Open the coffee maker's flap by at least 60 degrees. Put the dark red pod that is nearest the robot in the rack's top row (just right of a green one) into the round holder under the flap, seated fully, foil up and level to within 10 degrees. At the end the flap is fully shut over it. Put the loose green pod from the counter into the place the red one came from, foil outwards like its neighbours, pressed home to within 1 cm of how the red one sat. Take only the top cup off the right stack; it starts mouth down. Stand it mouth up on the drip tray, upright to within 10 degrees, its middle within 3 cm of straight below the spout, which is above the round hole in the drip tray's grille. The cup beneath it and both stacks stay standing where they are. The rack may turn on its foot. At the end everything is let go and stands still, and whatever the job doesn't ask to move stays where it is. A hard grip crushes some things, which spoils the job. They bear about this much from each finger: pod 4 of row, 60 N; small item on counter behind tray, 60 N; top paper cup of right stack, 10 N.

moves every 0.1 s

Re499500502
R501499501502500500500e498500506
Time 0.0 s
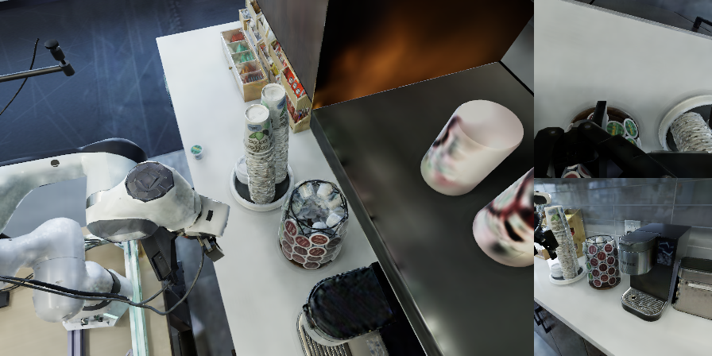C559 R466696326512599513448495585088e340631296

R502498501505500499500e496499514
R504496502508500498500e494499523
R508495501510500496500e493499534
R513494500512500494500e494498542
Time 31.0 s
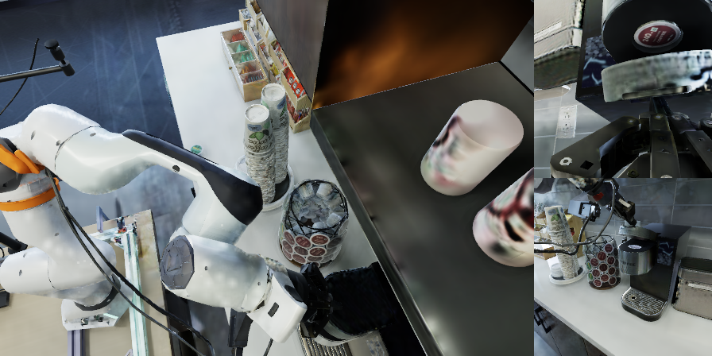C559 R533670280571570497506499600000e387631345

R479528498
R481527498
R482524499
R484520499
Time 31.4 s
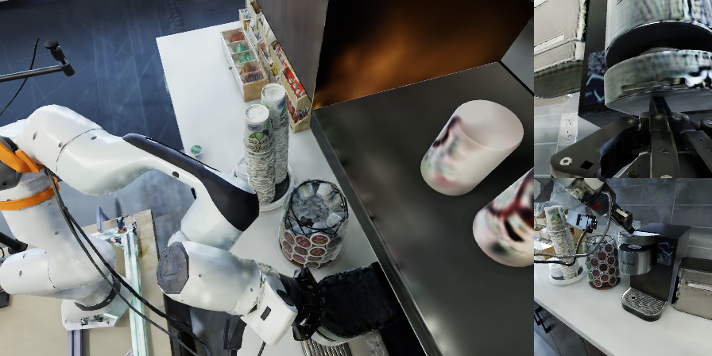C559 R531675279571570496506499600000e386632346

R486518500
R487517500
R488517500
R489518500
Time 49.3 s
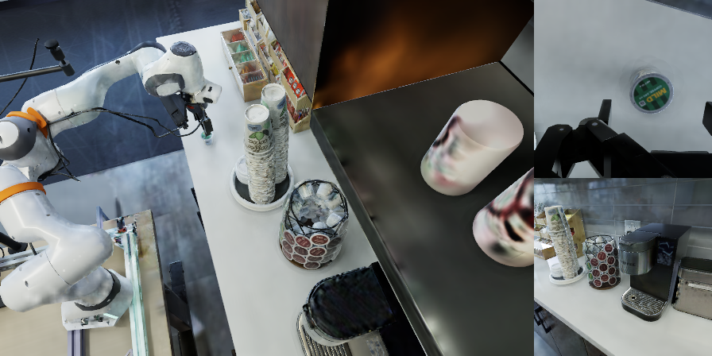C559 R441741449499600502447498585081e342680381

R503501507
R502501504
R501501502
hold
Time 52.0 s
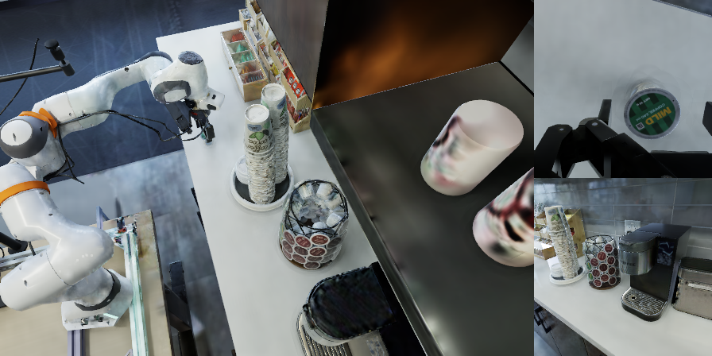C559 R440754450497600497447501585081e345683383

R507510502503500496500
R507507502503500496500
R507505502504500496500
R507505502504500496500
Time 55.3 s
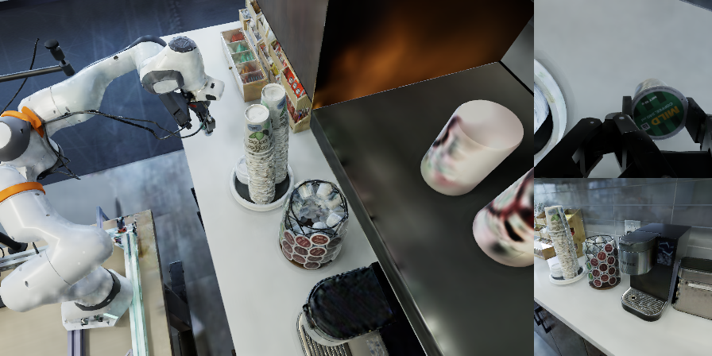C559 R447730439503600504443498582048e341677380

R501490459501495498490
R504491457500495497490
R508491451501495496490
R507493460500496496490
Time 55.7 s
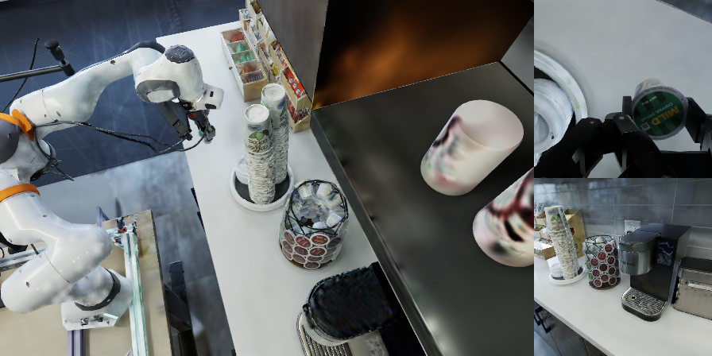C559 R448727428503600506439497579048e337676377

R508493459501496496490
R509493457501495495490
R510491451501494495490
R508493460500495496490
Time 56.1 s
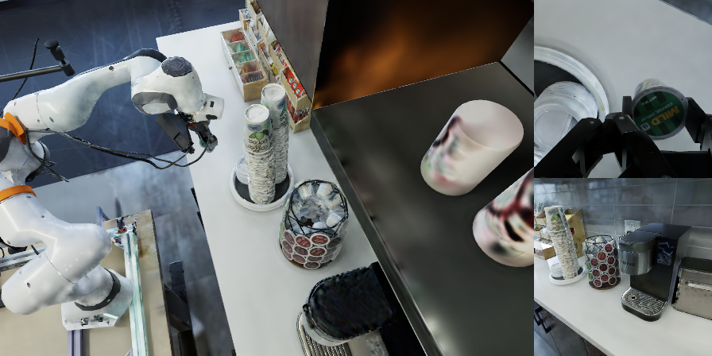C559 R451725417505599509435496576048e335674375

R507493458500495496490
R508493457500495495490
R510492451500495495490
R507494460500496496490
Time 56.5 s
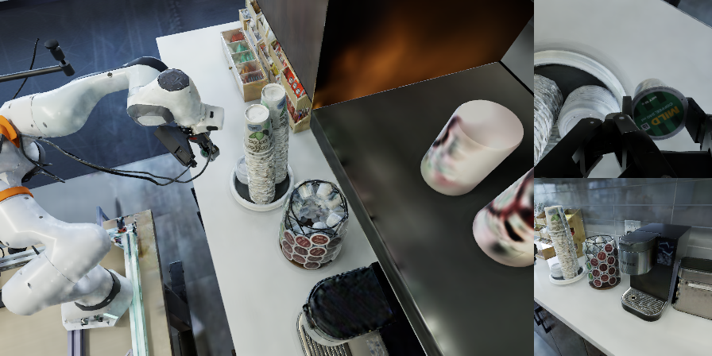C559 R453722406508599512432497573048e333673373

R508494459500496496490
R508494457500495496490
R510492451500494495490
R507494460500495496490
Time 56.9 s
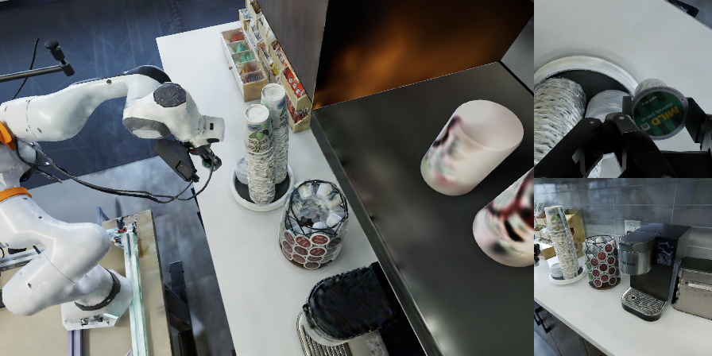C559 R456720395511598515428497570048e332672372

R508494459500496496490
R509494458501495495490
R512493453501495495490
R509495461500496496490
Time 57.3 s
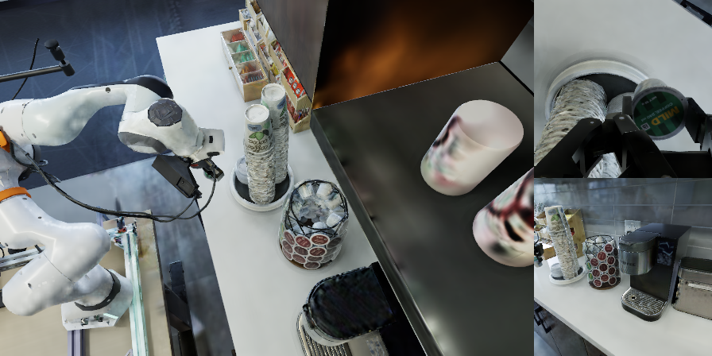C559 R459717384514597519425498566048e331670371

R511494461501497494490
R515493459502497493490
R518492454503497491490
R514495463503498493490
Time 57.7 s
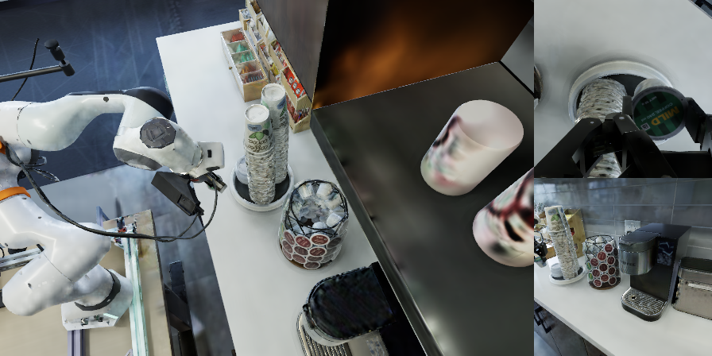C559 R463715373520595523423500564048e332667369

R518495463505498491490
R522494463506499489490
R527492460508499486490
R521494469506500490490
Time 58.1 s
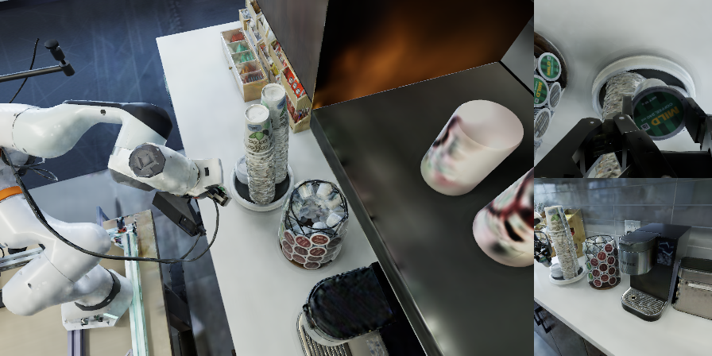C559 R468712363529591530423504563048e332664368

R524494469508500488490
R528493468509501486490
R527493469509501486490
R529493466510502485490
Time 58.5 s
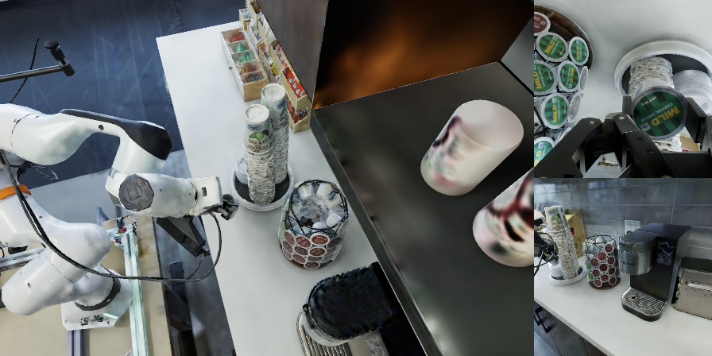C559 R475709355540583538423508564048e335661368

R533492465512503483490
R527494472510502486490
R528494470510503485490
R531493468511503484490
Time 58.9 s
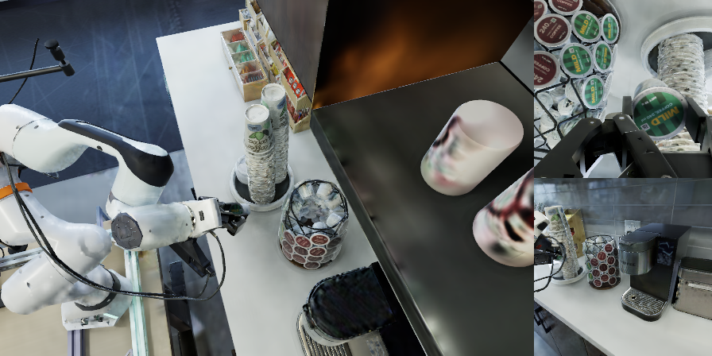C559 R483706347553570547426512566048e339657367

R525495474509503487490e518473486
R527496470510503486490e524467483
R531495469512503484490
R525497474509502488490
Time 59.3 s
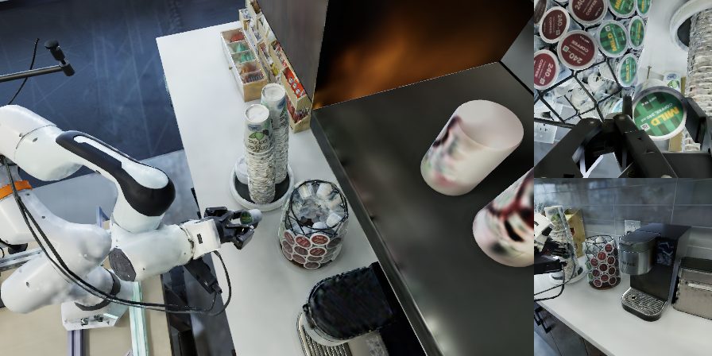C559 R490702340565555553430516570048e344650364

R526498472509503488490
R526498473509503488490
R526497475509503488490
R519501481506502492490
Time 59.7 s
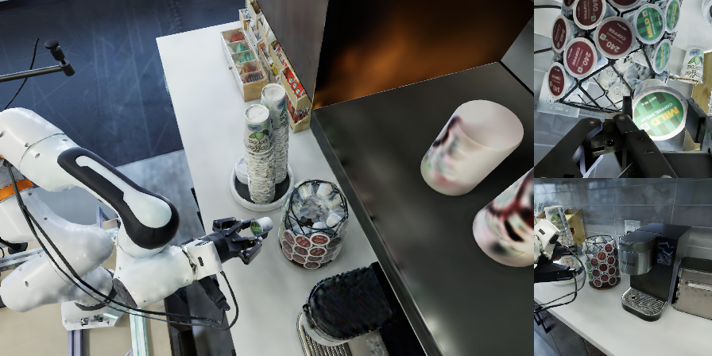C559 R497700333573541555434518573048e352643360

R516501484505501494490
R515499488505500494490
R515497490505500494490
R514498491505500494490
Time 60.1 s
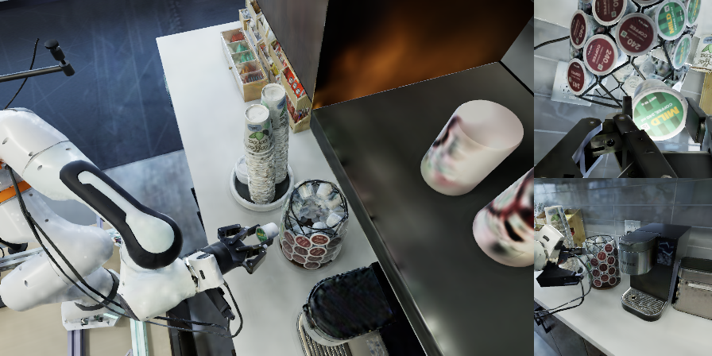C559 R500700329576533556436518575048e357638356

R513499492504500495490
R512499492504500496490
R511499493503500496490
R511499493503499496490
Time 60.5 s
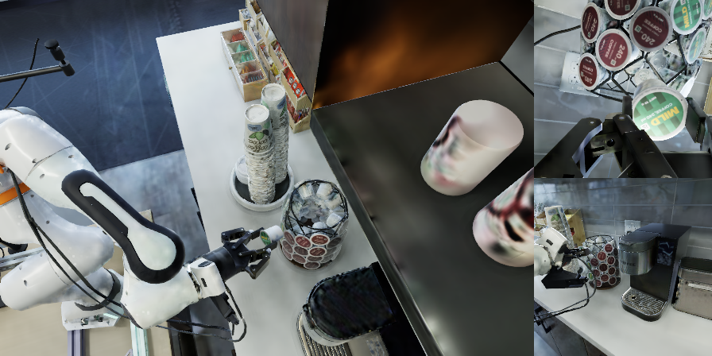C559 R503699327578527557438519576048e361636353

R509500495502499497490e513488483
R507501497
R506501499
R504502501
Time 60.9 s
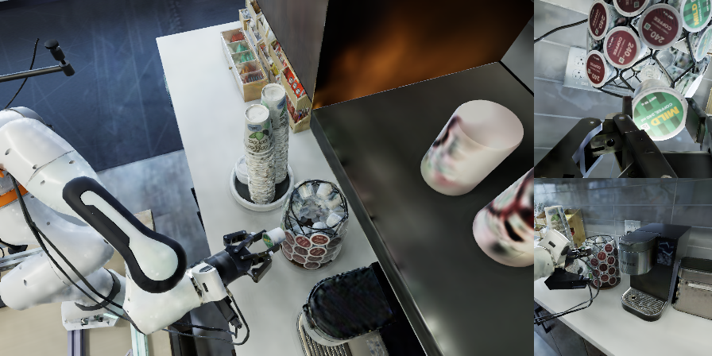C559 R504698325578524557438519576048e363634350

R503502502
R502502502
R501502501
R501502501
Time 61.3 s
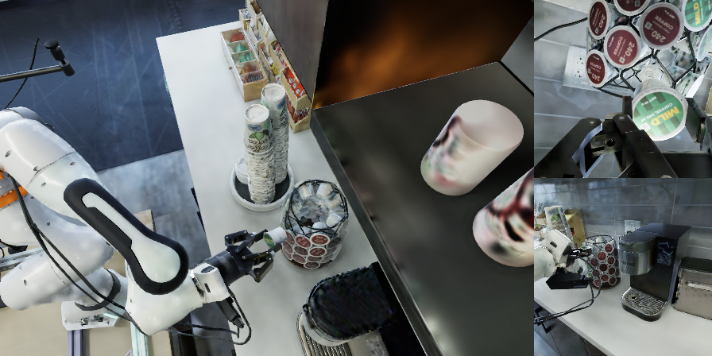C559 R505698326578524558438519576048e364633349

hold
hold
hold
hold
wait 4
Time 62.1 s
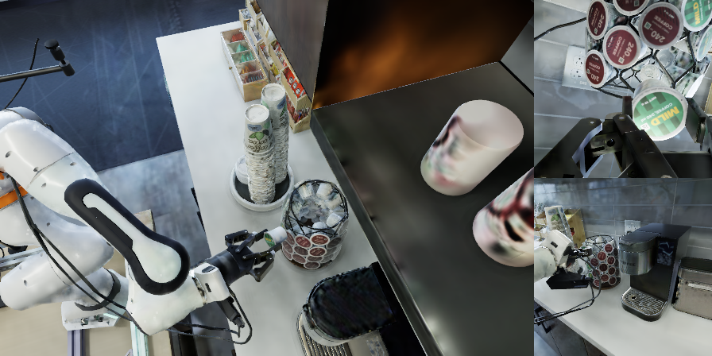C559 R505699326578524558438519576048e364633349

hold
R510503506499499501490
R519505513499498502490
R519505513
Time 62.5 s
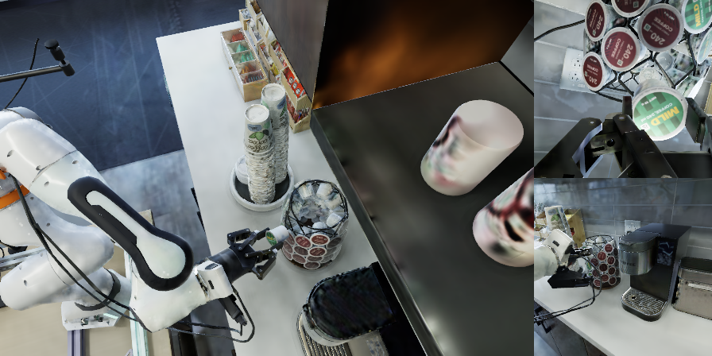C559 R507699328577525558437519575048e365632348

R523506514
R523506511
R522505509
R522504507
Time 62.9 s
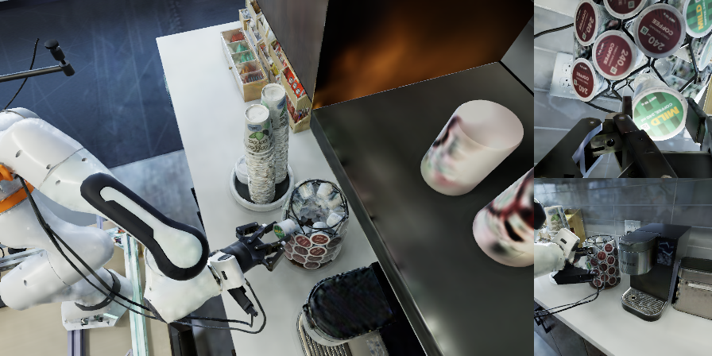C559 R511701333576527560435519574048e368631345

R520503505
R519503506
R517502504
R514500501
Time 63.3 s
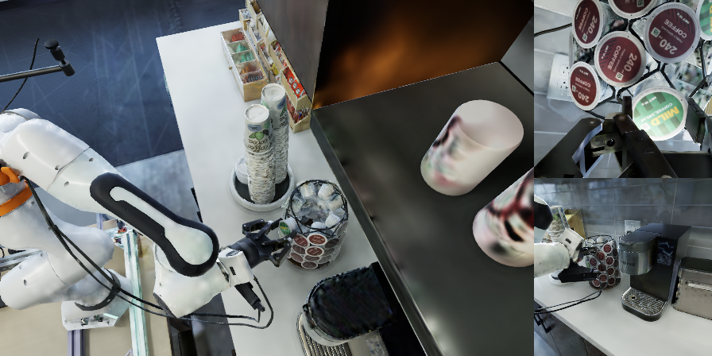C559 R515703336575527560435518573048e371629343

R513500501
R513501501
R512501501
R510501501
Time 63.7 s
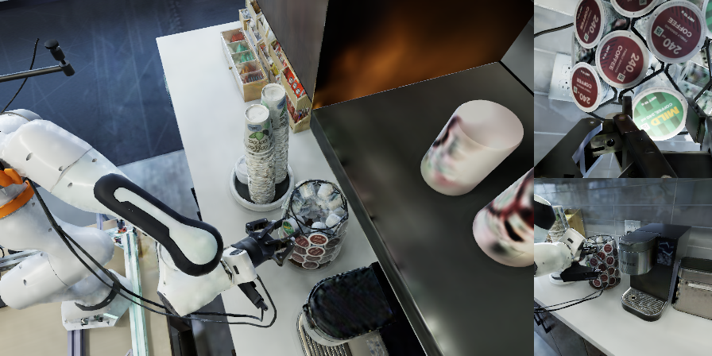C559 R517703336576527559435519574048e373629342

R509501502
R507501502
R506500502
R506500502
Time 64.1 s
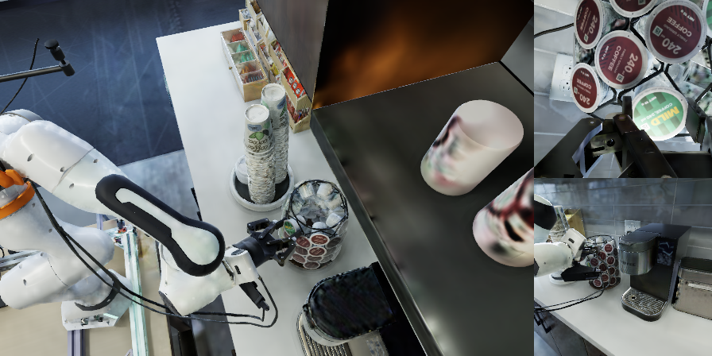C559 R518703336576527559436518574048e374629342

R505500502
R505500502501501499514
R504500501501500499512
R502500501501500500512
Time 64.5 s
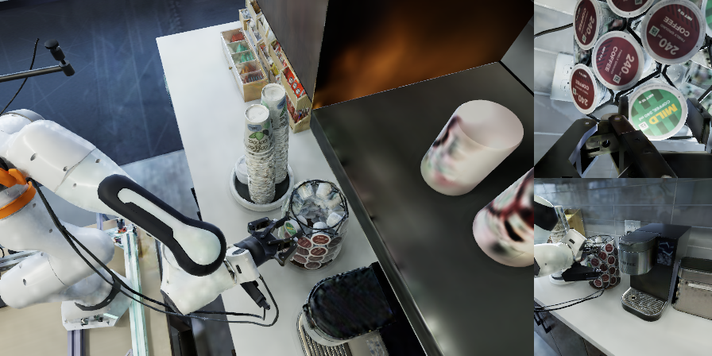C559 R519703337576526559436518575057e374629342

R502499500501500500506
R501499498
hold
hold
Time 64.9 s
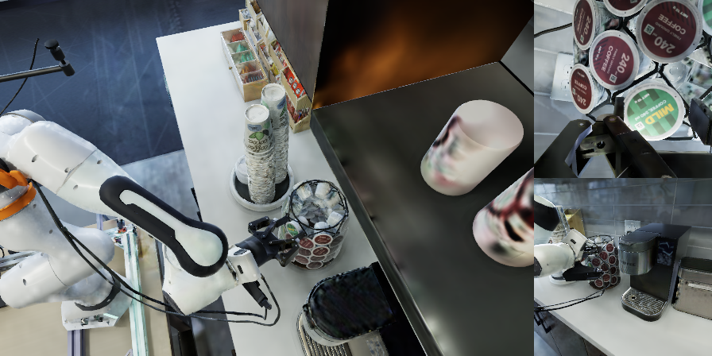C559 R519703337576526559436518575060e375628341

hold
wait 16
R495499496
R491498492
R480493484
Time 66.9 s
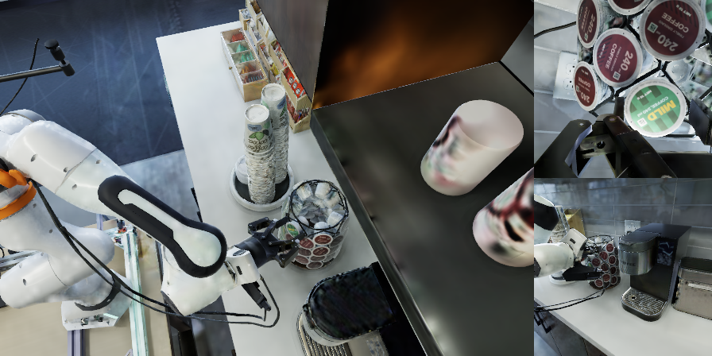C559 R519702335577525559437518575060e374629342

R470490478
R463488476
R457477492503497501500
R453466509506495500500
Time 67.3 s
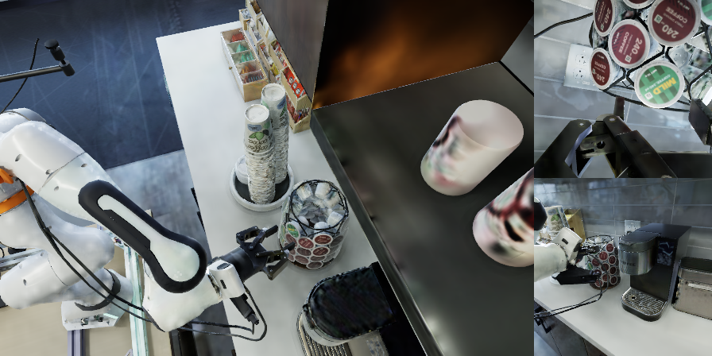C559 R511697328578522559437519576060e368631345

R452458528509494500500
R452454538510494500500
R453453543510494500509
R454452543511494500509
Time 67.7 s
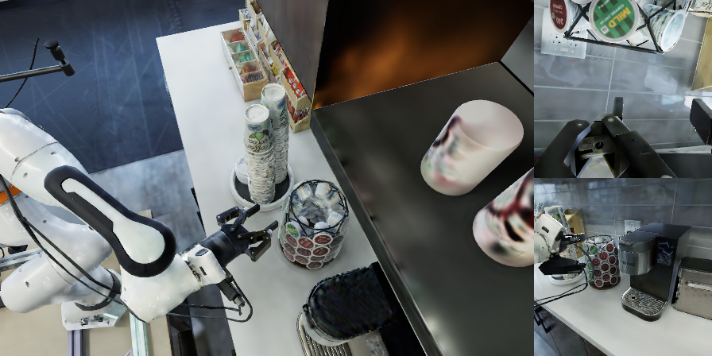C559 R500682338574514565433513573066e353637352

R457453544511494499507
R459454545512495499500
R467462545511495499500
R474470544510496500500e456525495
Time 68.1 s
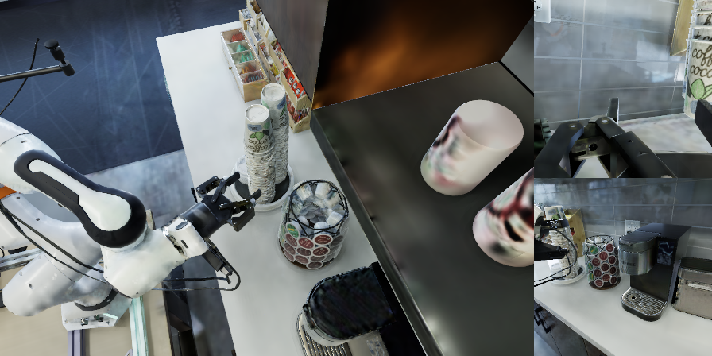C559 R490668352570505571429509570069e337646354

R481478540509498500500
R489484540508499501500
R494489541507499502500
R497492540506499502500
